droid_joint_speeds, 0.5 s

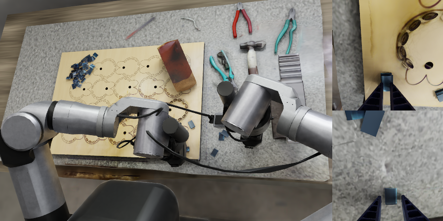R joints 76 -143 -92 -117 -101 79 -111, 333 -225 13, 0 0 -100, 99 -11 0, 27. L joints 59 177 90 -111 112 69 -97, 269 -14 35, 0 0 -100, 100 8 0, 11. Camera 143 -203 870, 28 29 -92, 8 -96 -27

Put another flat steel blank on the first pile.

[-0.14, -0.02, -0.07, 0.07, -0.17, 0.15, 0.10, 1.00, -0.05, -0.12, 0.06, -0.02, 0.10, 0.11, 0.11, 0.71]
